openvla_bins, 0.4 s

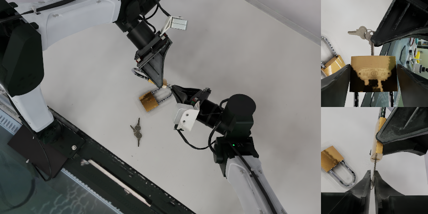R 41 -46 624, -84 -46 28, 30 -83 -48, 3. L -3 -82 625, 65 69 32, 5 39 -92, 67. Camera 749, 1 -18 -98

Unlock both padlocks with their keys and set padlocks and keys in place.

123 125 127 128 128 128 0 127 129 128 127 127 128 80
